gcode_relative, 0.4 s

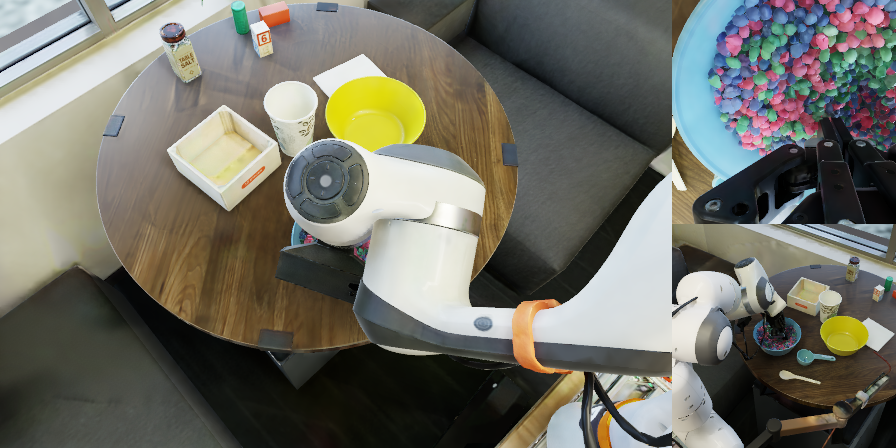R 482 108 50, 19 -31 -93, 86 50 1, 4. Camera 264 332 666, 35 -30 -89, -64 -77 0

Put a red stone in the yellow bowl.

G91 G1 X37.0 Y-52.2 Z44.5 A1.5 B0.3 C-6.2 S0.1
